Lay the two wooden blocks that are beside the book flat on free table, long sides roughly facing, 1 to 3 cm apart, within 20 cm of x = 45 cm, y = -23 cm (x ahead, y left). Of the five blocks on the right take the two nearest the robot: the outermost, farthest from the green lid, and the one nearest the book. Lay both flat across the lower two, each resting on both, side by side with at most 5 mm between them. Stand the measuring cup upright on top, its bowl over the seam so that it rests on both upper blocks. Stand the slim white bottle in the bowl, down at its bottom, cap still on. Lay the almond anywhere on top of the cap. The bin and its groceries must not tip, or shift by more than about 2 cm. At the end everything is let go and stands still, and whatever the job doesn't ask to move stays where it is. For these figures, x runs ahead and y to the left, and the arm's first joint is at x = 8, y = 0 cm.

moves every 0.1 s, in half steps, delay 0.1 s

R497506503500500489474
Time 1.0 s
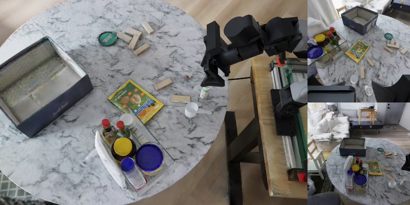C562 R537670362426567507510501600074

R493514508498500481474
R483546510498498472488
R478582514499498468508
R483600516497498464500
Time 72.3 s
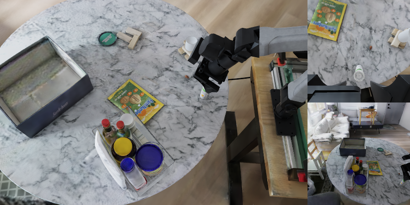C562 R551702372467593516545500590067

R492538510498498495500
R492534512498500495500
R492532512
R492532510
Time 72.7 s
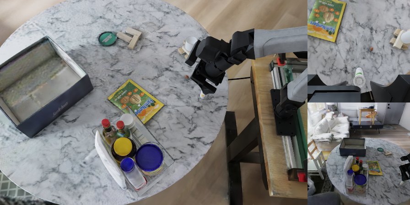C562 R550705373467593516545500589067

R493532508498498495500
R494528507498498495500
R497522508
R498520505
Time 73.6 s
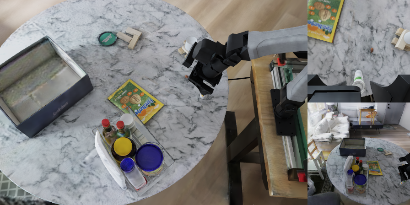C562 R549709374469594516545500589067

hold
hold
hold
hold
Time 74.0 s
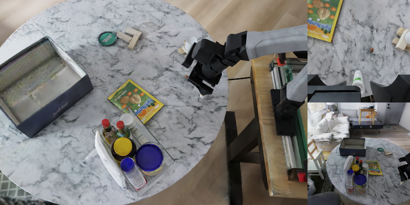C562 R549709374470594516544500590067

hold
R500500500500500500495
R500498500500500500495
R500498500500500500492
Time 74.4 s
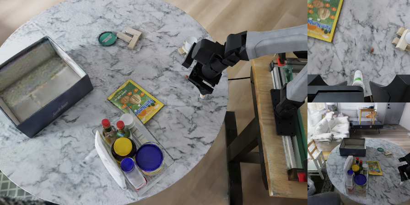C562 R549710374470594515544500590061

R500498500500500500492
R500498500500500500492
R500498500500500500492
R500500500500500500492
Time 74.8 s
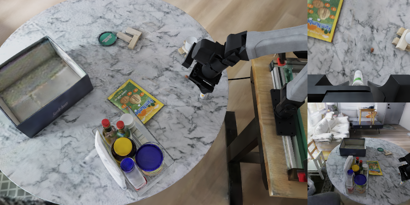C562 R549710374470594515544500590046

R500498500500500500492
R500498500500500500492
R500498500500500500492
R500500500500500500492
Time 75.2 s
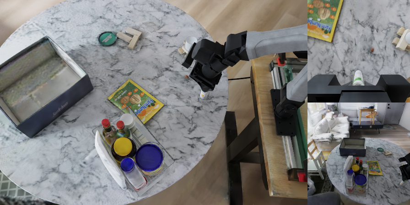C562 R549710374469594515544500590033

R498498501501500502495
R498498501501500502492
R500500500500500500495
R500500500502500499495
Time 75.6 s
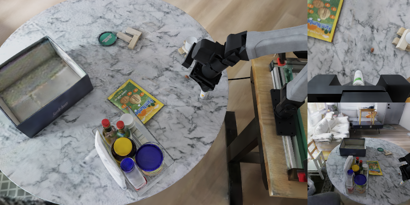C562 R549710374469594515544500590031

R496478502503500507506
R495458502505500515500
R494434501506500524500
R494416501507500530500
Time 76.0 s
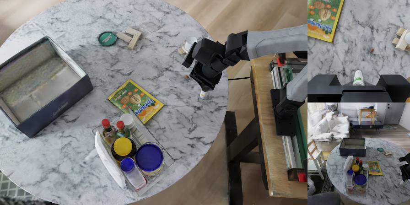C562 R549708374467593516544501590031

R493410532507502521500
R492412561505504511500
R481420583506504508500
R473432585507500510500
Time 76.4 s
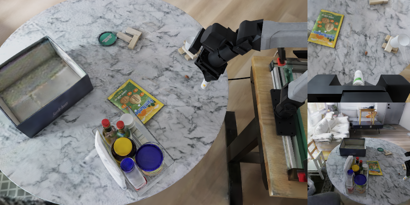C562 R550698378462591518547502589031

R478452578504496505500
R487470548
R483468549503494503500
R482462557
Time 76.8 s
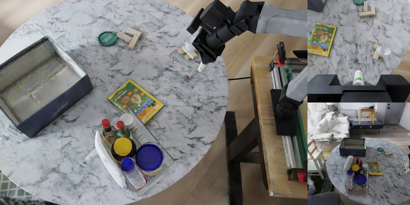C562 R547689392460589522549500587031

R478456578503498503500
R482466557
R483468554504498505500
R483466558
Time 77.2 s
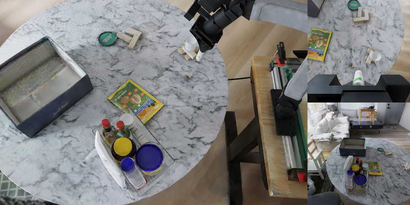C562 R546685403461589523550500587031

R480460577504500505500
R484468556
R484476556
R483478560503498501500
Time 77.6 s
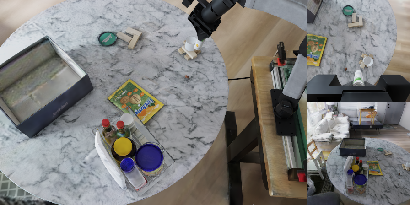C562 R544681413461589524551499586031

R481478574
R485482559
R488498541503498503500
R487512525
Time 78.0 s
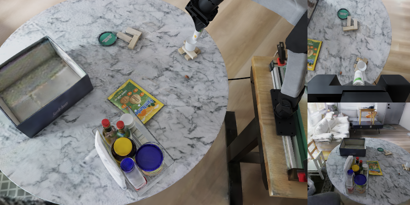C562 R543680423462589525552498585031

R486518522503500501500
R491524519
R494526516
R496522515
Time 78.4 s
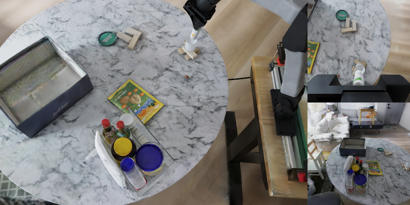C562 R541682427461588526552498585031

R499524512
R498526510498500496500
R500528509
R499524507
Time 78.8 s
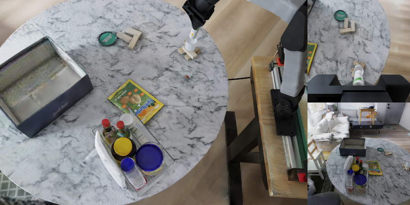C562 R541684429461588527552497585031

R500518504
R499514503
R499512503
R500512500
R500512500
R500510500
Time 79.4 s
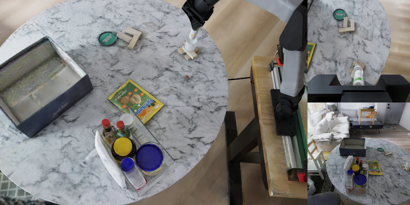C562 R541686429462589526552497585031

R500506500
hold
hold
hold
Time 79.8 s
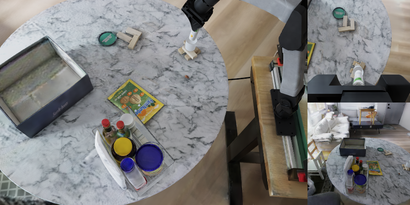C562 R541687429463589526552497585031

R498508501497502499500
R499514503497502497500
R495532504493500494500
R494540505492500493500
R495530504495500494500
R494522505496500495500
